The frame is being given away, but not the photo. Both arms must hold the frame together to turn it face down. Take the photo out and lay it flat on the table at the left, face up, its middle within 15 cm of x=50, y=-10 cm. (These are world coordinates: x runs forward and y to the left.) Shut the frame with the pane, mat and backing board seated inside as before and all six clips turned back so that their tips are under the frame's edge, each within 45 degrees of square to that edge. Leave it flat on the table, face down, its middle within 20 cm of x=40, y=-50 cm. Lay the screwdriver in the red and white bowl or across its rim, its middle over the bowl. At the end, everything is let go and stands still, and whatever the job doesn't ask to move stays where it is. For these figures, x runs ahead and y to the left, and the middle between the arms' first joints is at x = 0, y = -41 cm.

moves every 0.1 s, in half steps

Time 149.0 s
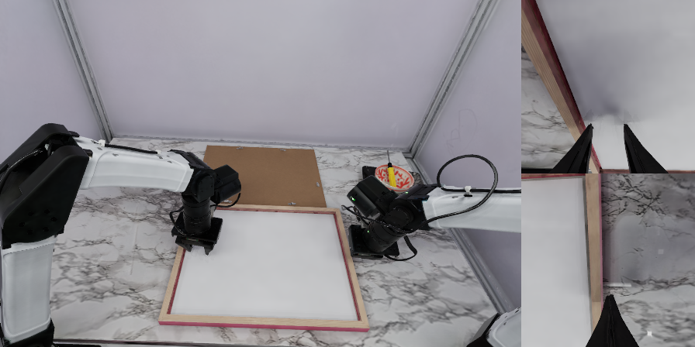C541 R566654354495596526600506498000 L468657355494600500599506486041

L502480490
L503480492
L500486491
L496494491
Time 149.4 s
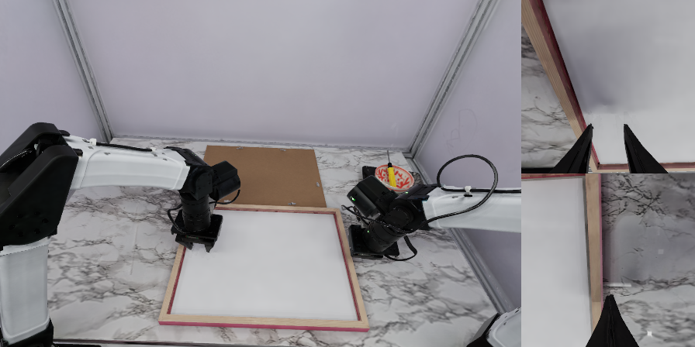C541 R566654354495596526600506498000 L469654355497600501599504487041

L495502494
L496502495
L496502497
hold
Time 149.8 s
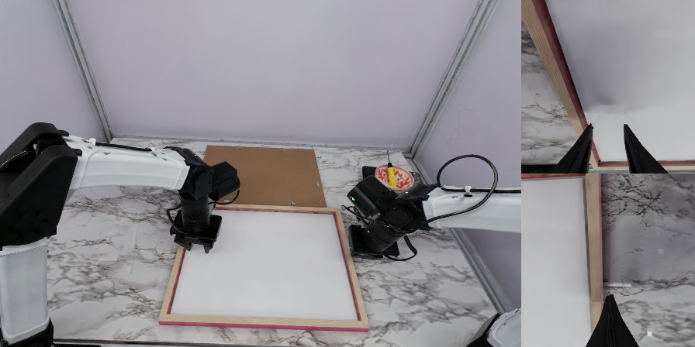C541 R566654354495596526600506498000 L469654354496600500599504487041

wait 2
R497512499496500495500 L497512504
R496522500493500495500 L495518504
R493528499491500491500 L494524505
R490518503495500494500 L496522506
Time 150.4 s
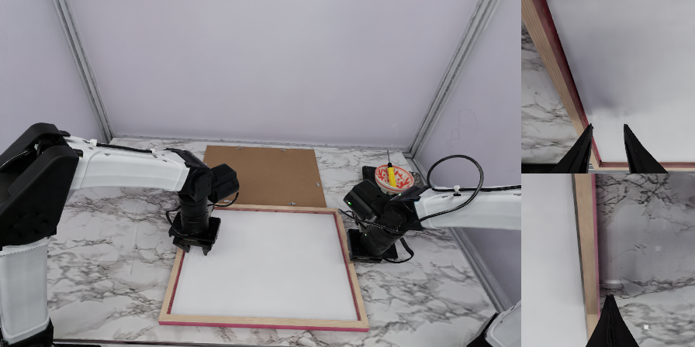C541 R566659353498598522600502498000 L468655353495600499599505487041

R488508508498500496500 L502520508
R491504509499500498500 L504520509
R494506510 L504520509
R493510508498500496500 L503522510
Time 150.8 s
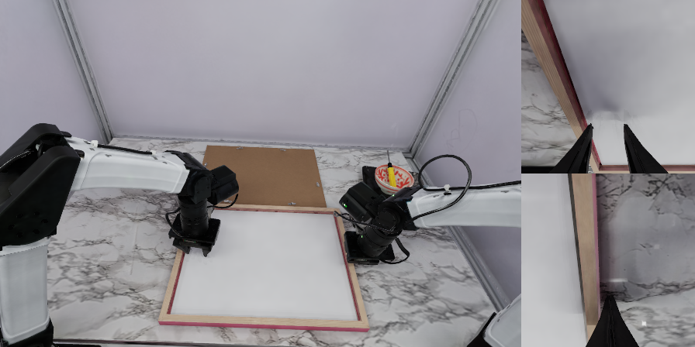C541 R566661353500598520600500498000 L468656353495600499599505487041

R494510510498500496500 L502524508
R492512511496500497500 L502526508
R492506511 L502524508
R495506507 L502522508
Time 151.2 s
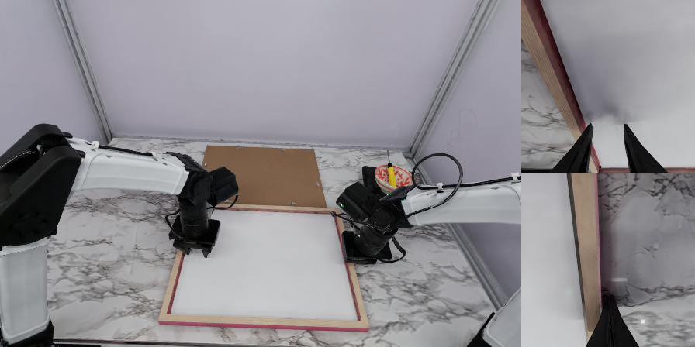C541 R565661354501598519600500498000 L468657353496600500599504487041

R497506504 L502520508
R497506504 L501520506
R497506504 L501520506
R498506501 L501520506
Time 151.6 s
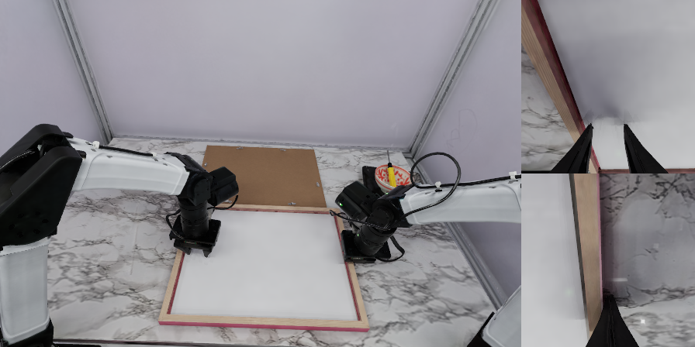C541 R565661354501598518600499498000 L468658354496600500599504487041

R499506498 L500518504
R501506497 L500512504
R501506497 L499506503
R501506497 L496506502
R501506497 L496506502
R501506497 L496506502
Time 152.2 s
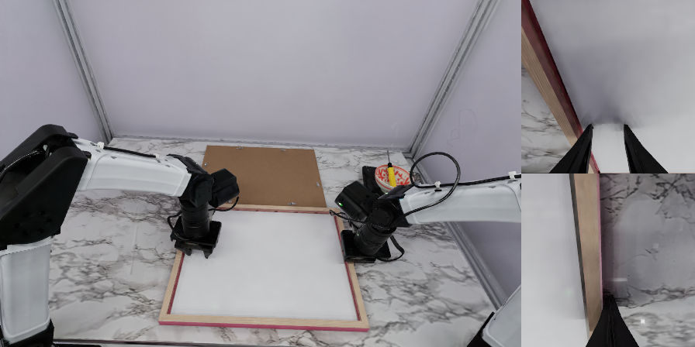C541 R565661354501598518600499498000 L468659354496600500599504487041

R499506498 L496506502
R499506498 L496504502
R501506497 L496504502
R501506497 L498504501
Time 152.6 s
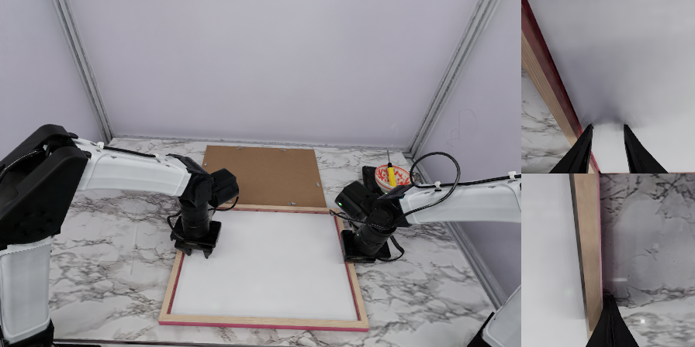C541 R565661354501598518600499498000 L468659354496600500599504487041

R501506497 L498504501
R501506497 L498504501
R499506498 L501504497500500500516
R501506497 L505504496500500500516
R501506497 L506504495500500500523
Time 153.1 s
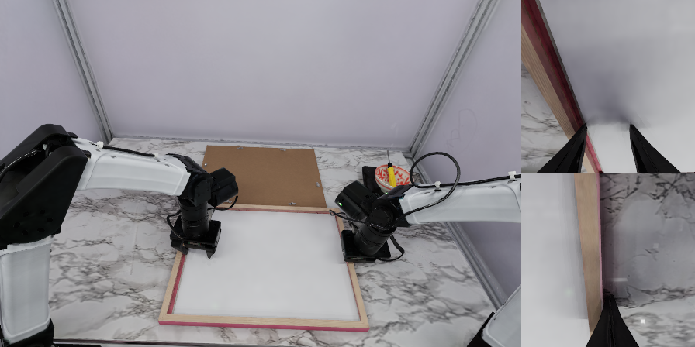C541 R565661354501598518600499498000 L468659354496600500599504487058

R501506497 L509504491500500500513
R501506497 L512504492500500500509
R501506497 L508504489
R501506497 L506504490
R501506497 L505504491
R501506497 L505504491
R501506497 L505504491
R501506497 L505504493
R501506497 L505504491
R501506497 L505504491
R501506497 L505504491
R501506497 L505504491
R501506497 L505504491
R501506497 L505504491
R501506497 L503502496499500498494
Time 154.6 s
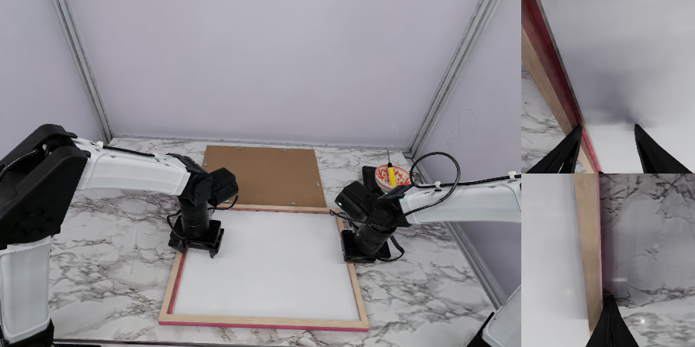C541 R565661354501598518600499498000 L468659354497600500599503487068

R501506497 L502502504497498495494
R501506497 L502502504497498495495
R499506498 L500500500497500490500
R501506497 L500500500498500483500
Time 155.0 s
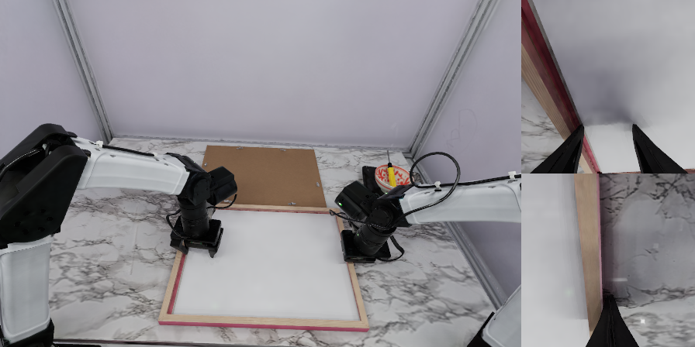C541 R565661354501598518600499498000 L469659355500600498599500487063

R501506497 L499500498498500479500
R501506497 L500498500499500476500
R501506497 L500498500497500481500
R501506497 L501500497498500487500
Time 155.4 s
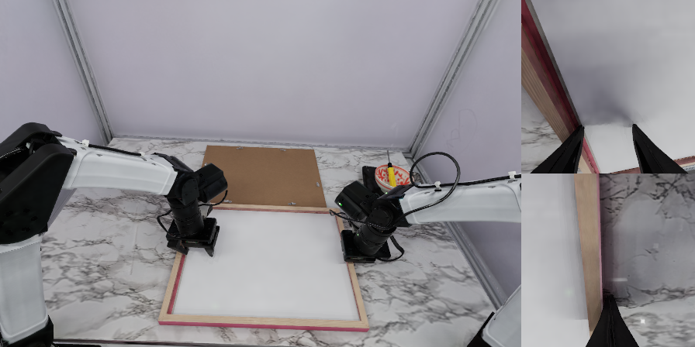C541 R565661354501598518600499498000 L468659355510599498599490488063

R501506497 L501502497499500494500
R501506497
R501506497
R501506497
R501506497
R501506497
R501506497
R501506497
R501506497
R501506497
R501506497
R501506497 L507500496
R501506497 L513498496
R501506497 L520498495501502497500
R501506497 L524496495
R501506497 L526494494
R501506497 L525492497
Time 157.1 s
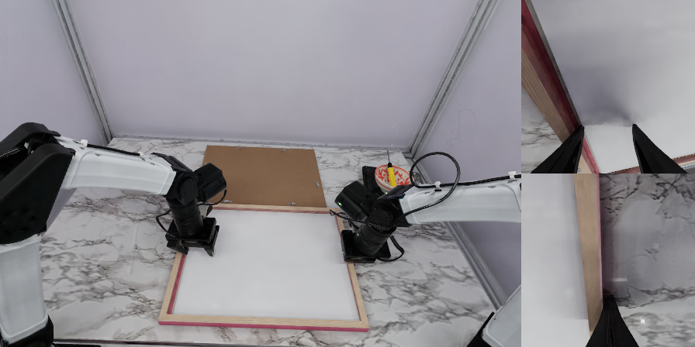C541 R565661354501598518600499498000 L468659355510599498599489488063

R501506497 L523490497
R501506497 L523488497
R501506497 L523486497499502494500
R501506497 L523484497499500494500
R501506497 L522484496499500494500
R501506497 L523484497501500493500
R501506497 L523484497501500493500
R501506497 L523484497501500493500
R501506497 L523484497501500493500
R501506497 L522484496501500493500
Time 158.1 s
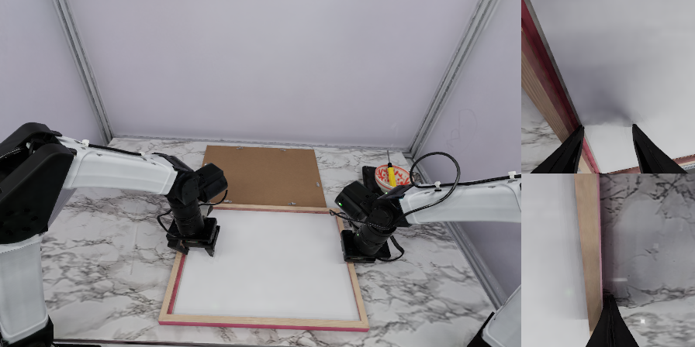C541 R565661354501598518600499498000 L469659355510599498599490488063

R501506497 L521484497
R501506497 L519484497
R501506497 L520486499501502493500
R501506497 L519486502501502493500
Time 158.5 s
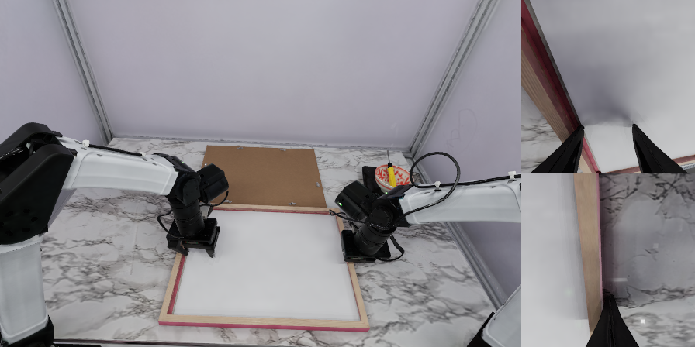C541 R565661354501598518600499498000 L469659354509600497599491489063

R501506497 L518486505501502493500
R499506498 L518488505503502492500
R499506498 L516492505503502492500
R499506498 L516494505503502492500
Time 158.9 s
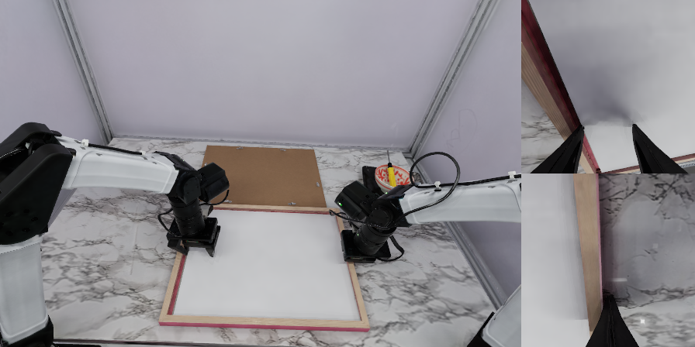C541 R565661354502598519600499498000 L469658354509600496599491489063

R499506498 L516494505503502492500
R499504498 L516494505503502492500
R499506498 L516494505503502492500
R499506498 L514494506504502494500
R498506496 L514494506504502494500
R496506497 L512496505502500495500
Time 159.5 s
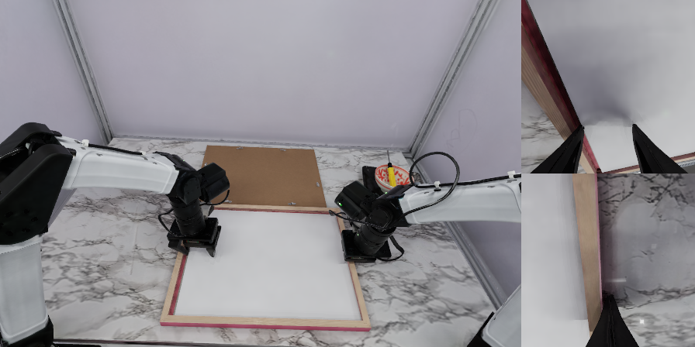C541 R566661355503598519600497498000 L469658354509599496599490488063

R496506495 L510494506
R496506495 L510496506
R494506496 L509496505
R493506495 L507496505
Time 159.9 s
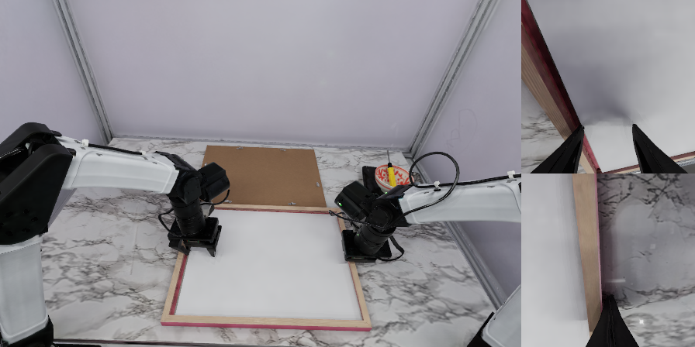C541 R566661355504598520600496498000 L470658354510599496599490488063

R493506495 L507496505
R493506495 L507496505
R490506494 L504498505
R490506494 L504498503
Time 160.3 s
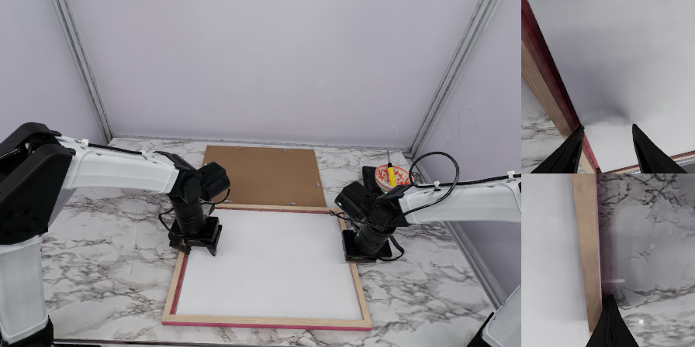C541 R567661355505598520600495497000 L470657354511599497599489488063

R490506494496500506500 L504500503
R490506494496500506500 L504500503
R490506494496500506500 L504498503
R488506493496500506500
R488506493496500506500
R488506493496500506500
R488506493496500506500
R488506493496500506500
R488506493496500506500
R488506493496500506500
R488506493496500506500 L504492500501500497500
R488506493496500506500 L505484497502500495500
R488506493496498506500 L504476498501500488500
R488506493496498506500 L502470499498498483500
R486506494497498508500 L501466497498498479500
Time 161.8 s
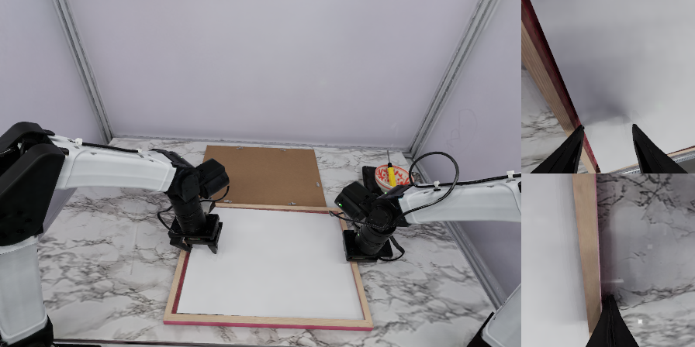C541 R568661355507598520600494497000 L471654355514599498598485489063

R483506493495498509500 L497468495495500476500
R480506492496498511500 L493478490494498470500
R480506492496498511500 L490488485492498461500
R479506493496498511500 L488494484491496455495
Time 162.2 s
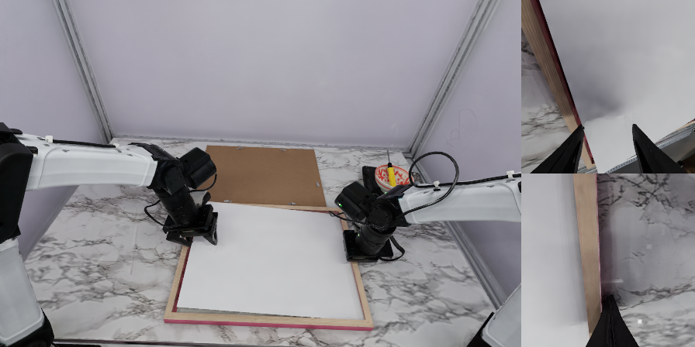C541 R568661355507598520600493497000 L471649355530595499595470492063

R479506493496498511500 L485494483491496453495
R479506493496498511500 L485498483490496452491
R479506493496498511500 L485500483491496449494
R479506493496498511500 L482504482491496446491
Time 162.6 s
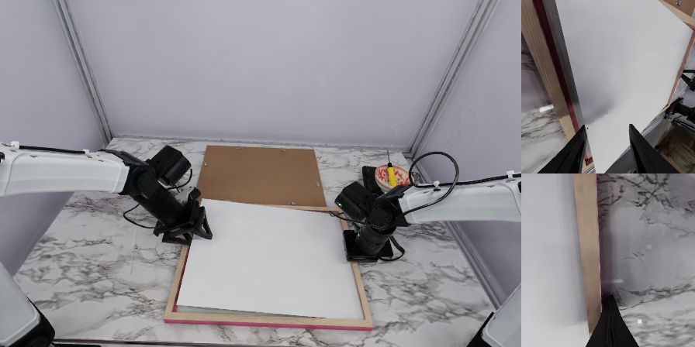C541 R568661355507598520600493497000 L472646356555583500583445495053

R480506492496498511500 L482504482491496446494
R480506492496498511500 L466512481489494454492
R479506493496498511500 L451522486484492463495
R479506493496498511500 L453528485481492467492
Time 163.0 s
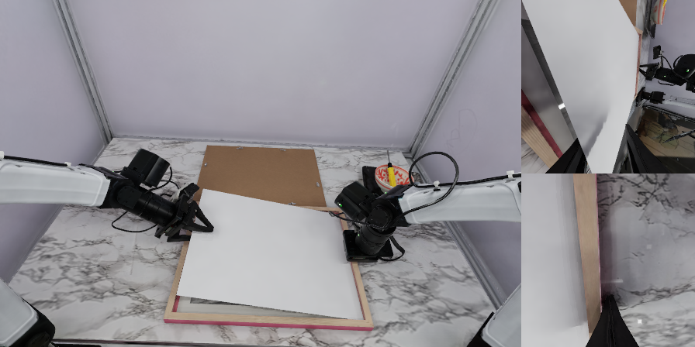C541 R568661355507598520600493497000 L474639356581559499558419491044

R479506493495498512500 L456528484481492467495
R479506493496498511500 L466520481480492468500
R479506493496498511500 L475514481477490467500
R479506493496498511500 L484506486474490466500
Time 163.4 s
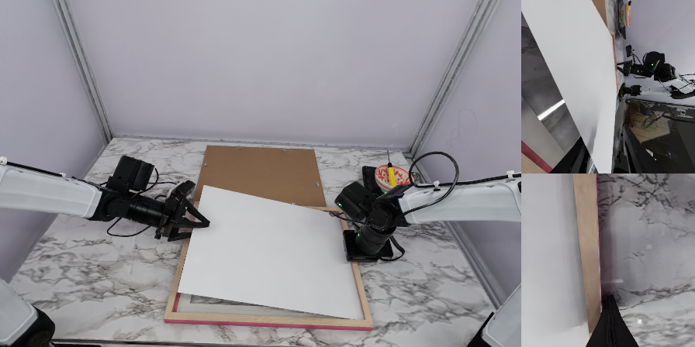C541 R568661355507598520600493497000 L475634355594535496534407488040

R479506493496498511500 L487504491473488467500
R479506493496498511500 L481520498472486480500
R479506493496498511500 L476538505471482496500
R479506493496498511500 L472550511471478510500
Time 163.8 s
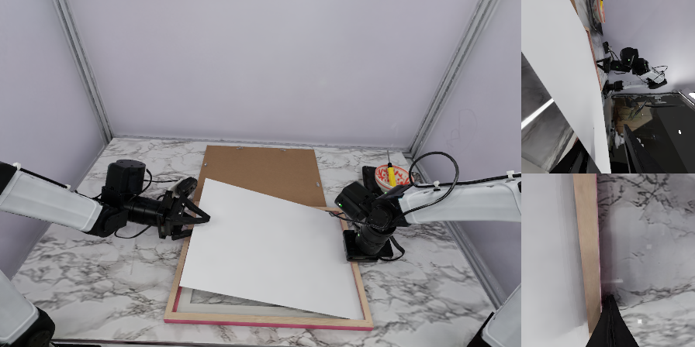C541 R568661355507598520600493497000 L477627353598516491515402486040

R479506493496498511500 L470560512470476517500
R479506493496498511500 L468572511468476520500
R479506493496498511500 L468576511466474521500
R479506493496498511500 L471574510469476522500
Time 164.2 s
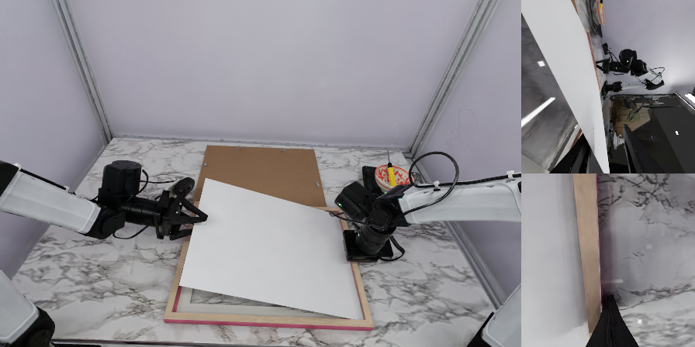C541 R568661355507598520600493497000 L475628353598516492515402488040

R479506493496498511500 L482562509474480519500
R479506493496498511500 L489542510483484515500
R479506493496498511500 L493528508488488512500
R480506492496498511500 L495520504491492509500
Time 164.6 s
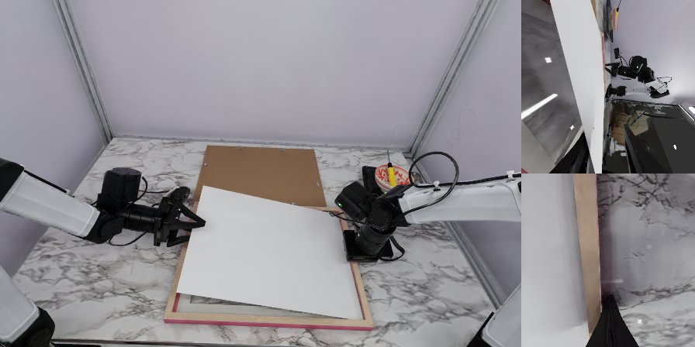C541 R568661355507598520600493497000 L473634354598522498522402499040

R479506493496498511500 L498510501494496505500
R479506493496498511500
R479506493496498511500
R479506493496498511500 L502496499
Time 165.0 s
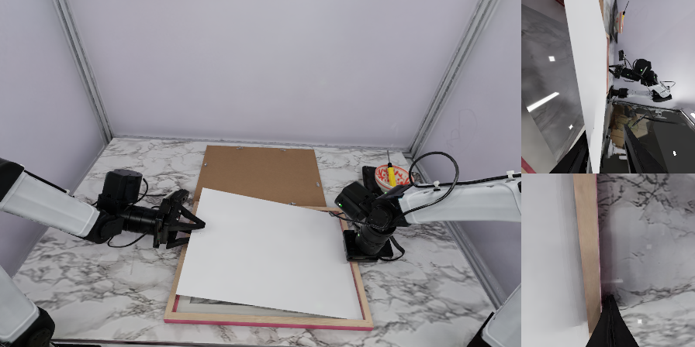C541 R568661355507598520600493497000 L473636354597524499524403503040

R479506493496498511500 L502494499
R479506493496498511500 L502494499
R479506493496498511500 L502494499
R479506493496498511500 L502494499
R479506493496498511500 L502494499
R479506493496498511500 L502494499
R479506493496498511500 L502494499
R488476493496498511505 L502494499504502498495
R496448493496500511500 L502494499504502498495
R505420493496500511500 L502494499504502498490
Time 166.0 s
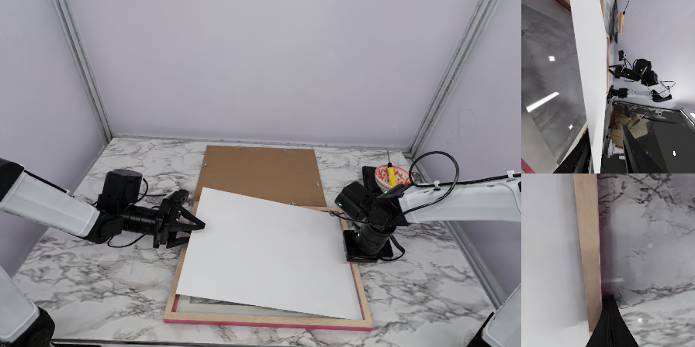C541 R568661355506598518600494497000 L473636354597524499524403503035

R507416496498500510500 L502496499504502498490
R527404500502498508514 L500496500504502498490
R545408496499496503510 L500496500504502498490
R560408491496496500507 L500498500502500499490
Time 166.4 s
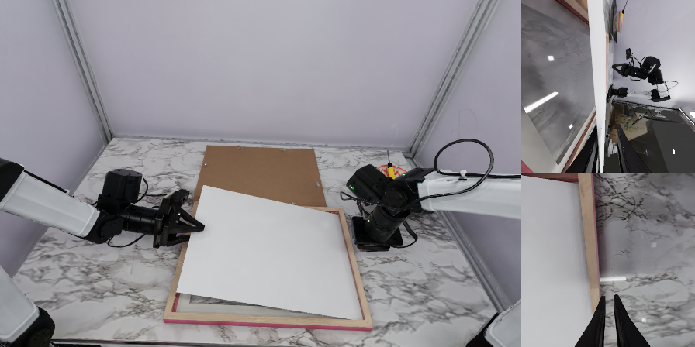C541 R570650356502598519600499495012 L473636354597524498524403502020

R547424491 L501498502502500499490
R545420491498492501506 L501498502502500499491
R547420492497492499506 L500500500500500500492
R539430492497492499500 L500500500500500500494
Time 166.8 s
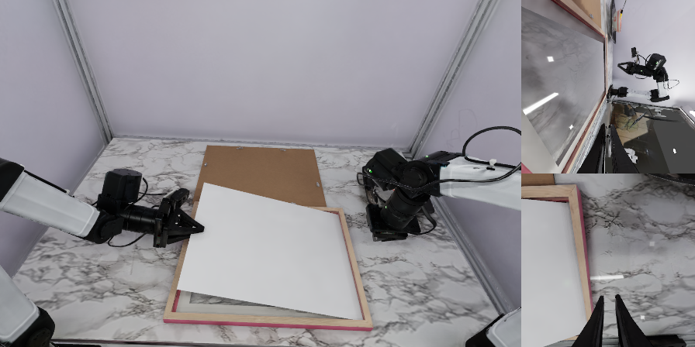C541 R577641358502598518600499494016 L473635354597523498523403501007

R528436502500494500500 L483478502500492500495
R515450504500492500500 L466454503502484499495
R507458510498492501500 L448442508502474499500
R504462518498494501500 L438446510497464499500
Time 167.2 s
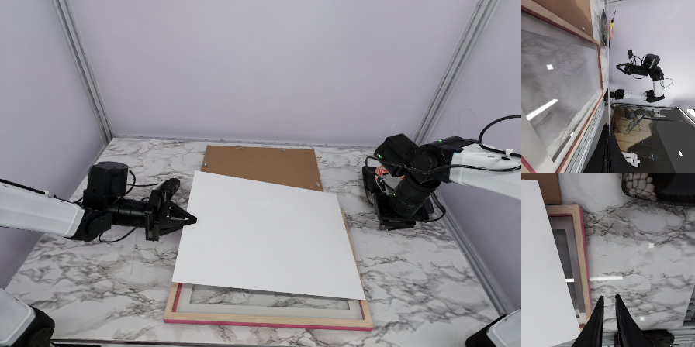C541 R579635361502598519600499495016 L468626355598520506520402495002

R503470521 L433476517489456501500
R501474520497494499500 L432498525482448500505
R501472520 L430504534484442499500
R502470521 L429498541489438496500
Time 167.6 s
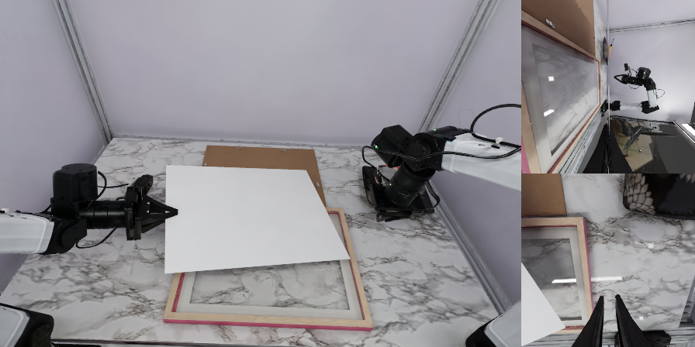C541 R578634366502598518600499496016 L459623357594519526520402501002

R502470521 L427488547496438495500
R502470521 L426484550497436495500
R502470521 L424484549497436495500
R502470521 L422486549497434495500
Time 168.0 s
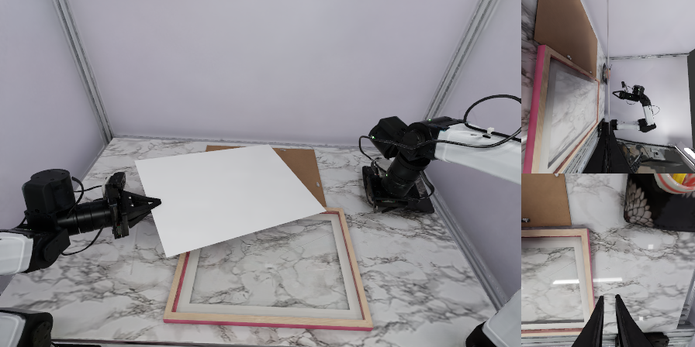C541 R577632371502598519600499496016 L449619362585516551517401504002

R489482537509496500500 L425490546497438495500
R478494551518494500500 L430494543496442495500
R470504561525494501500 L434498539495448494500
R464504580534494501500 L435498536495450494500
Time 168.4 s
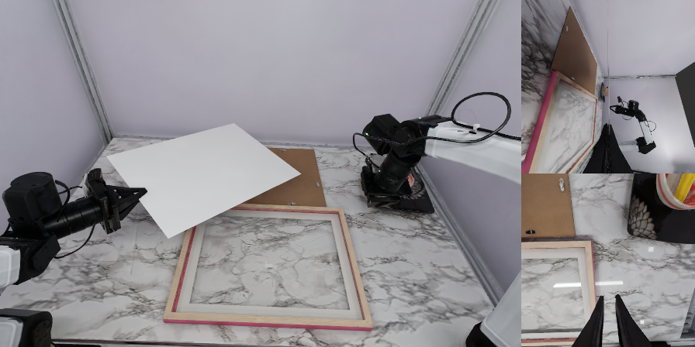C541 R575634378502597522600499496016 L441616366571513569514401505002

R458504592540496500500 L433502535493448495500
R460502591540496500500 L436504533493450495500
R462504595542498499506 L434504533495450494500
R462504595542498499506 L432508533492448493500
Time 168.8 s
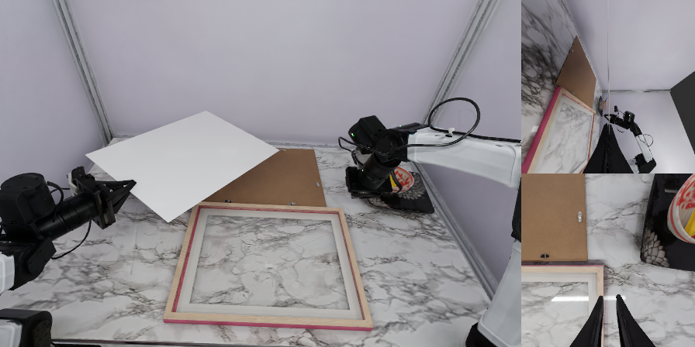C541 R569638390501593537600500498020 L434613370558511581511401506002

R463502594542500499500 L431508532492450493500
R463504594542500499500 L431502532495450494500
R462500595544500499500 L432500529496450493500
R463496594544500499500 L434500528496450493500
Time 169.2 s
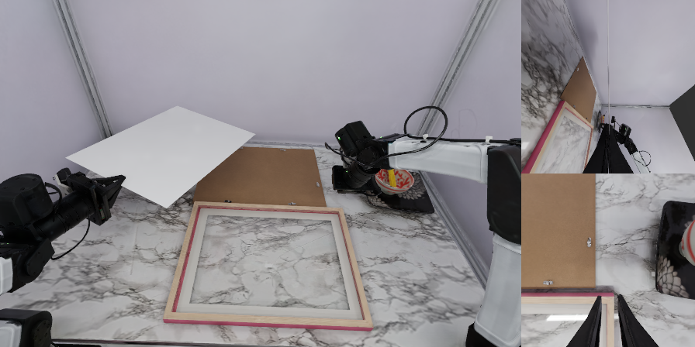C541 R563644402502587550600499498021 L427613373542511590508401508002

R460496595544498499500 L432496529498448492500
R459496598545498500500 L429492528498448492500
R460490595543498501500 L433488526501450493500
R462488586539498503500 L437484526501454493500
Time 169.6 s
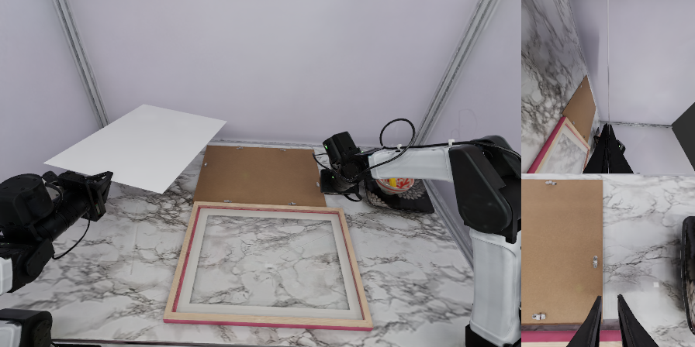C541 R559653412502580559600499498021 L419613376523511597505401510002

R464480576536498505500 L445482525504460494500
R467474565531498505500 L452478524505464493500
R471472554527498505500 L459472520506468495500
R475468548524498504500 L464464518511472495500
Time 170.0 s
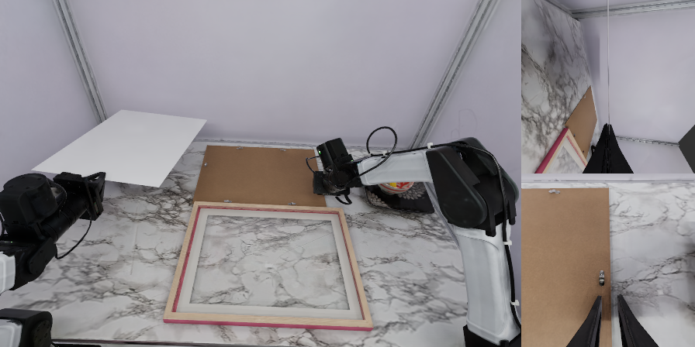C541 R556657418501576565600500498021 L414615378511514599503401513002

R478466542521498503500 L470460517511476495500
R478464537521498501500 L474464515511480495500
R482466531516498501500 L480466514511486519500
R485468525513498500500 L486468512512492543500
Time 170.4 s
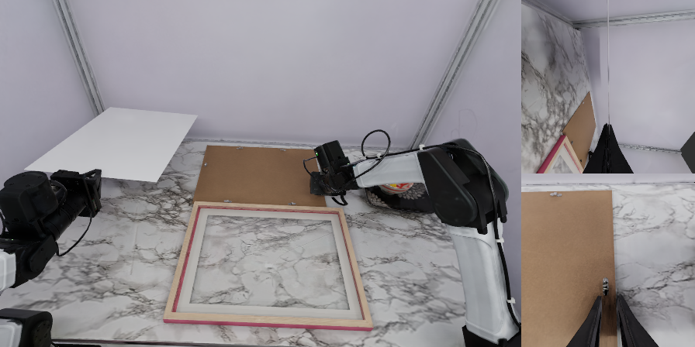C541 R555660420501574567600501498021 L411614379505513599506401513002

R486472522513498498500 L487468511513496567500
R488472521513498498500 L489468510513498572500
R490468520513498498500 L491468509513500598500
R491468518511498499500 L491468509513502623500
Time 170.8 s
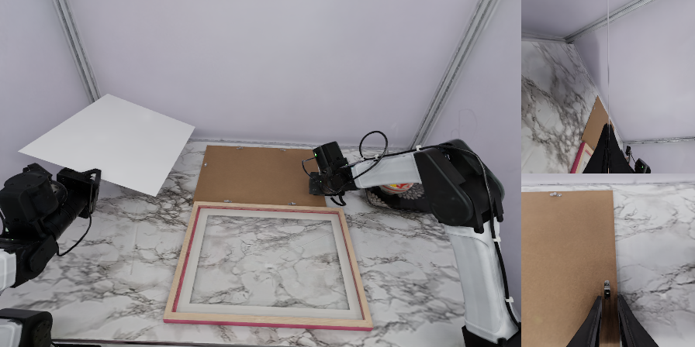C541 R554660421501574567600501498021 L411614379504513599540409510002

R492468515511498499500 L491468509514504647500
R492468515511498499500 L491468509513506658500
R491468513509498500500 L491468509514508665500
R491468513509498500500 L491468509513508667500
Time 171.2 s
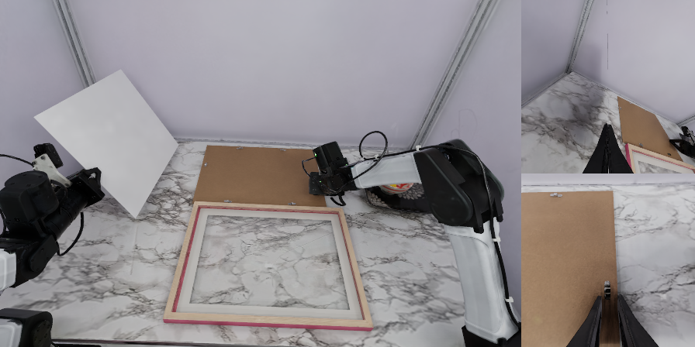C541 R554660422501574568600501498021 L411613379504512599590457502002

R493468512509498500500 L491470509514508669500
R493470512509498500500 L491472509514508669500
R495476509506500499500 L491472509514508669500
R498480505 L491470509514508669500
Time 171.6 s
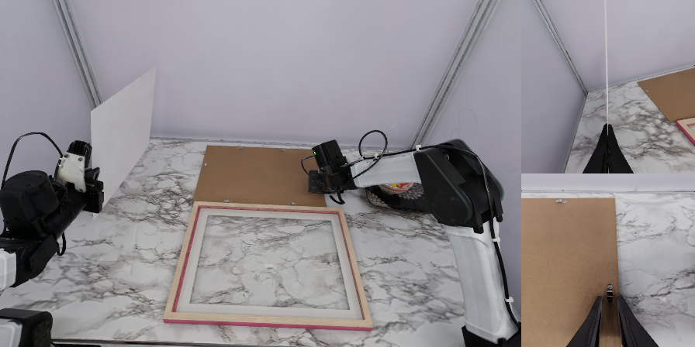C541 R553658423501572570600500499021 L411613379504512599594533492002

R498482505 L491472509513508667500
R500488500 L493472508513508667500
R500490500 L493472508513508667500
R500492500 L491472509513508667500
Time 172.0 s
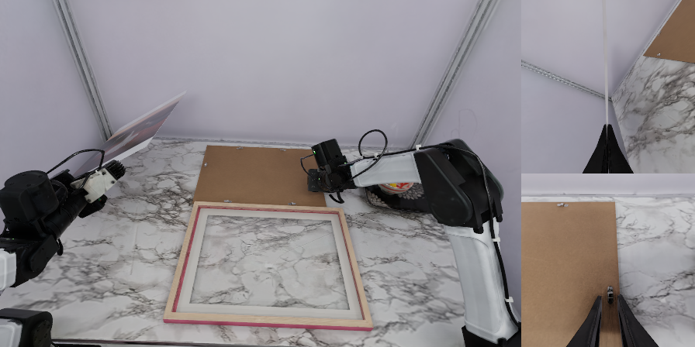C541 R553658423501571570600500499021 L411613379504512599542590487002

R500492500 L491472509512504624500
R500492500 L491472509512500579500
R500492500 L491472509510496539500
R500492500 L493472508509494518500
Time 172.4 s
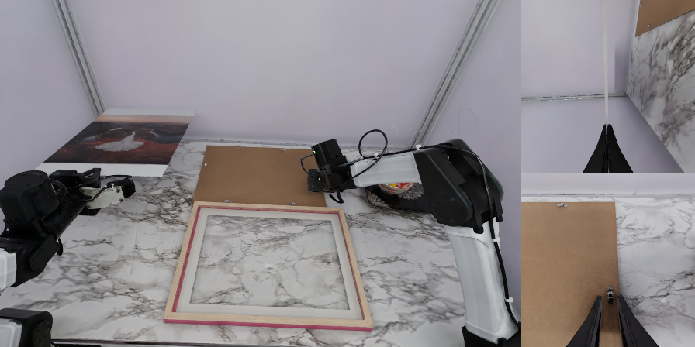C541 R553658423501571570600500499021 L411613379504512599502599488002

R500492500 L493472508508494507500
R500494500 L490472507508494503500
L492474506507494501500
L495482504506496499500
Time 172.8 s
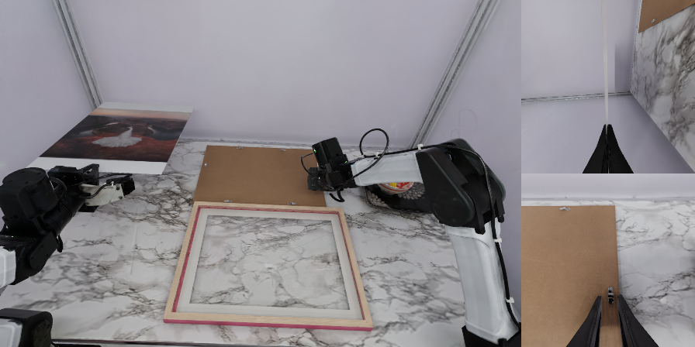C541 R553656423501571571600500499021 L410610380502510600499600490002

R501504497 L496492502
R501504497
R501504497
hold
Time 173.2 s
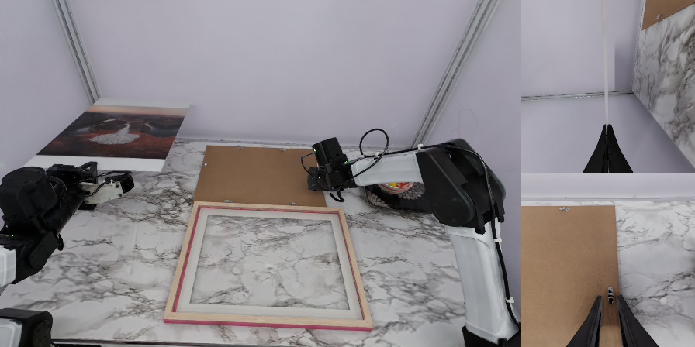C541 R553656424501571571600500499021 L410609380501508600499600492002

R501504497
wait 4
L501534502493500499500
L501564502488500499500
L501578502486500498500
L497598499481498498500
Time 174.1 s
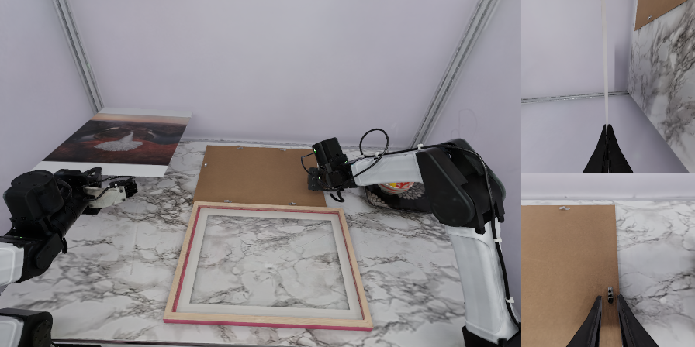C541 R553656423501571571600500499021 L410615381501512599498599488002

L496596495483498497500
L494580496487498497500
L496580495490498498500
L494574496492498497500
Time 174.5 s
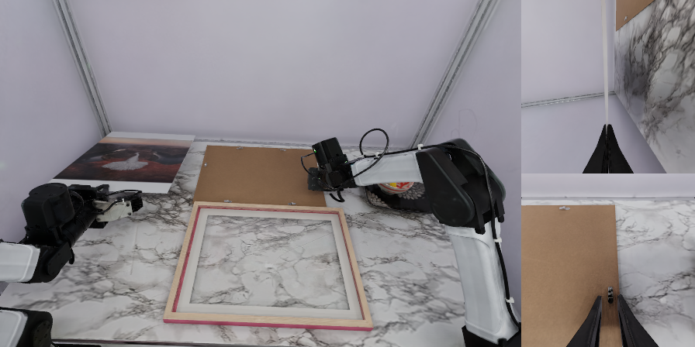C541 R553656423501571571600500499021 L410629382501522598498598478002

L496572497495498498500
L496568495496498497500
L496548497489498496514
L495548494477498498512
